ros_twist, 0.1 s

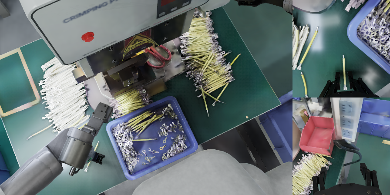R 474 -431 144, 77 32 -56, 38 -93 0, 72. L 261 156 12, 1 0 -100, -75 -66 0, 17. Camera 129 47 1061, 20 -10 -98, -45 -90 0

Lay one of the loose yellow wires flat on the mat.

right_twist: {linear: {x: 0.000, y: 0.000, z: 0.000}, angular: {x: 0.00, y: 0.00, z: 0.00}}
right_gripper: {position: 0.072}
left_twist: {linear: {x: 0.004, y: 0.003, z: -0.017}, angular: {x: 0.01, y: -0.04, z: -0.01}}
left_gripper: {position: 0.002}
